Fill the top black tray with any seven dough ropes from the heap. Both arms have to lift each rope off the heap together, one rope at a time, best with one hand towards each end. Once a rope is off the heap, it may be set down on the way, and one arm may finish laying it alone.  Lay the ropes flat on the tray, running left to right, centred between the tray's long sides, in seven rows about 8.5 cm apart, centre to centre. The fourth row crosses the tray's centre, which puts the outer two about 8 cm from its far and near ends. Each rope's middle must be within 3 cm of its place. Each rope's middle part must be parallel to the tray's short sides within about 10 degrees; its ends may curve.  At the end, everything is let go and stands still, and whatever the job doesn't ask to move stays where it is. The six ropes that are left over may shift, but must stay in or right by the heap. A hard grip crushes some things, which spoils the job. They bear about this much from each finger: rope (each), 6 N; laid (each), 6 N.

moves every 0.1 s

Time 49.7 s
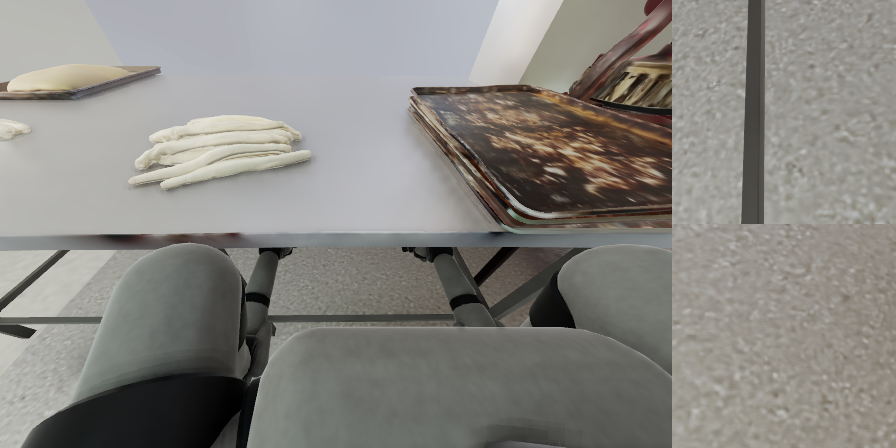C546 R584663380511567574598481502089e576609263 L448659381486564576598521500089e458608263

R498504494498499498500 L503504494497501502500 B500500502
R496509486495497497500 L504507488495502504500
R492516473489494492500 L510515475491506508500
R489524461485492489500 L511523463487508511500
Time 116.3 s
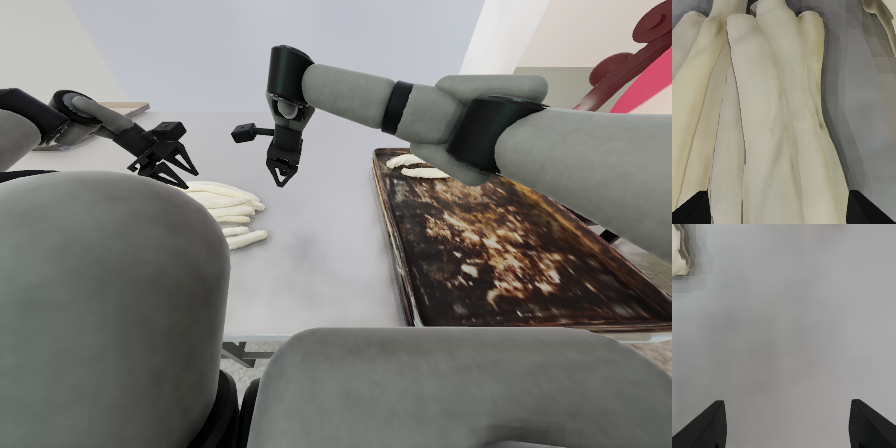C546 R468578355470595503499497600045e549528304 L411577353548588507496510401049e414532264

B500518500
B500519500
B500519500
B500519500
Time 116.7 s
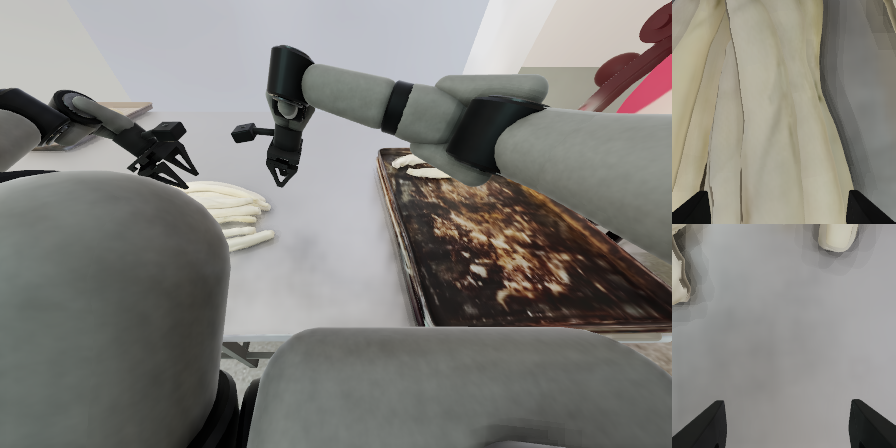C546 R468578355470595503499497600045e549528304 L411577353548588507496510401049e415532264

B500519500
B500519500
B500519500
B499519500
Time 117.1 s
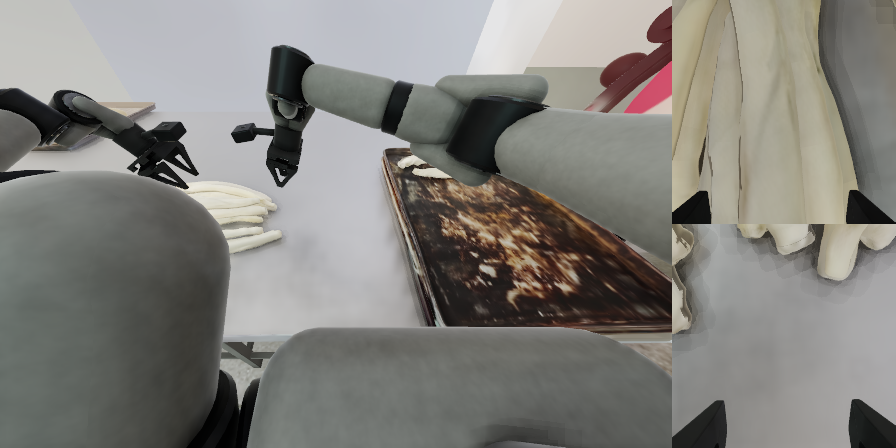C546 R468578355470595503499497600045e549528304 L411577353548588507496510401049e415532264

B499518500
B499518500
B500518500
B500519500
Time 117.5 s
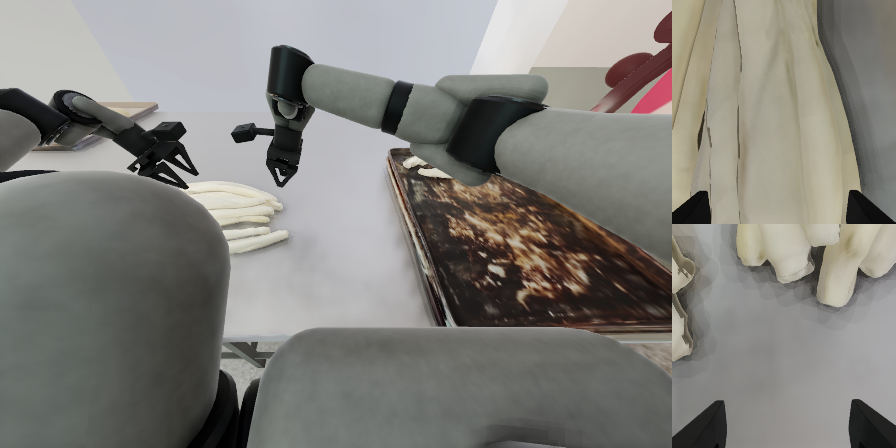C546 R468578355470595503499497600045e549528304 L411577353548588507496510401049e414532264

B500519500
B500519500
B500519500
B500519500
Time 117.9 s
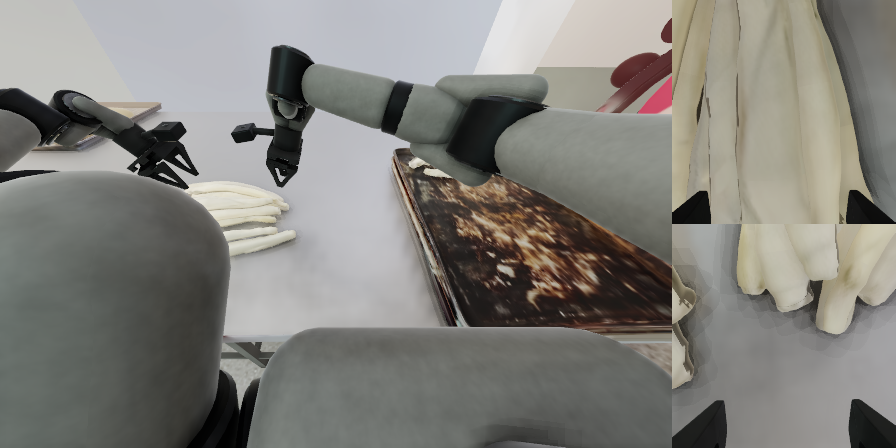C546 R468578355470595503499497600045e549528304 L411577353548588507496510401049e415532264

B500519500
B500519500
B500519500
B500518500
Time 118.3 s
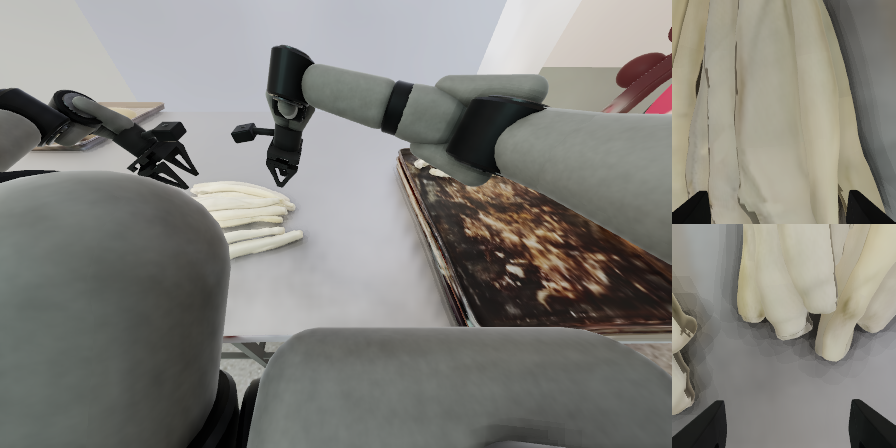C546 R468578355470595503499497600045e549528304 L411577353548588507496510401049e415532264

B499518500
B499518500
B499519500
B500519500
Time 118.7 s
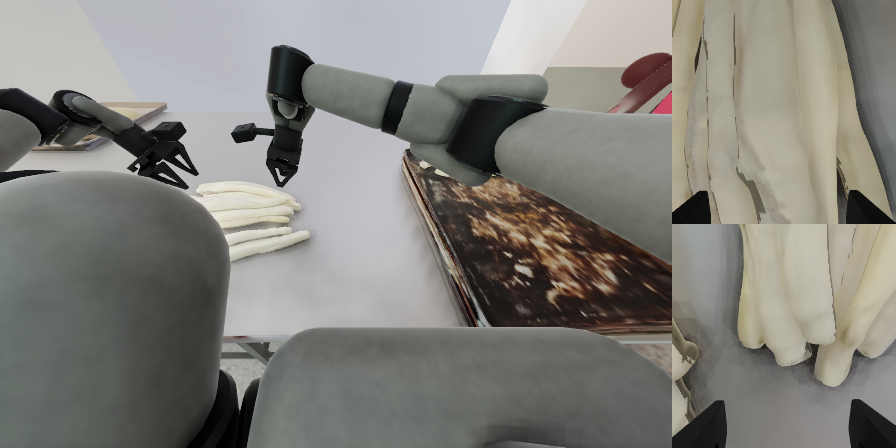C546 R468578355470595503499497600045e549528304 L411577353548588507496510401049e415532264

B500519500
B500519500
B500519500
B500519500
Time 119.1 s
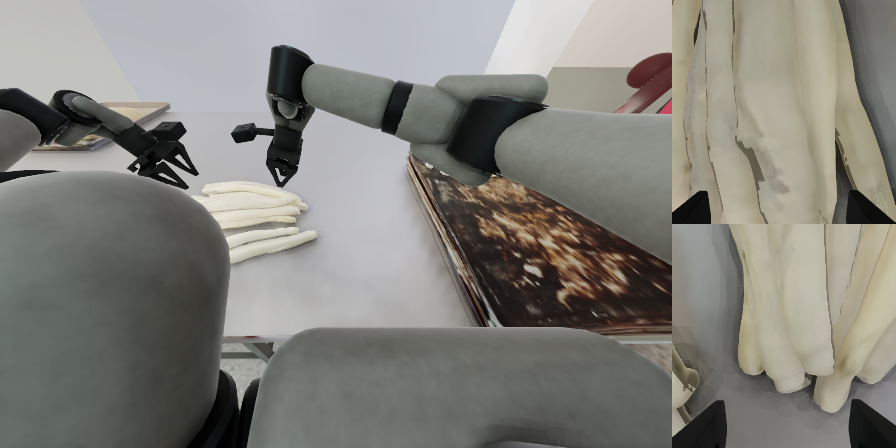C546 R468578355470595503499497600045e549528304 L411577353548588507496510401049e415532264

B500519500
B500518500
B500518500
B500518500
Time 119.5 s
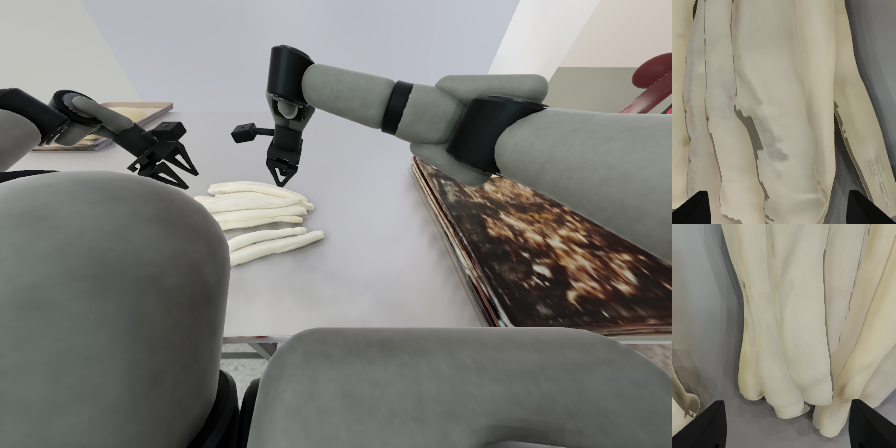C546 R468578355470595503499497600045e549528304 L411577353548588507496510401049e414532264

B500519500
B499519500
B499519500
B499519500
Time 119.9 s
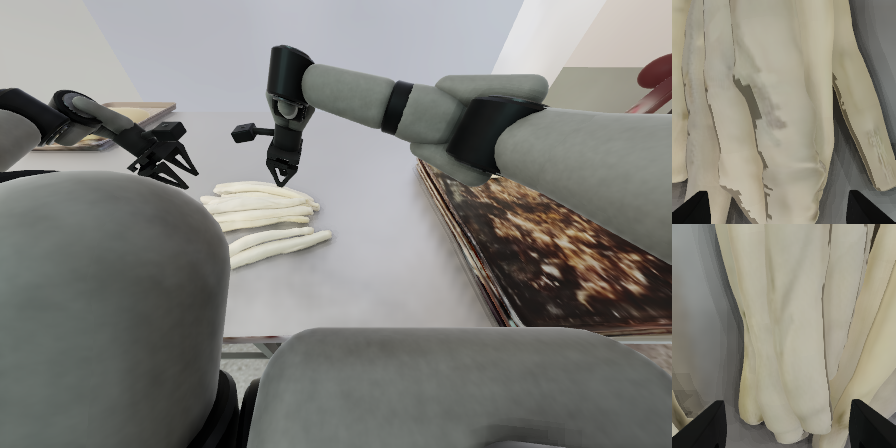C546 R468578355470595503499497600045e549528304 L411577353548588507496510401049e415532264

B500519500
B500519500
B500519500
B500518500
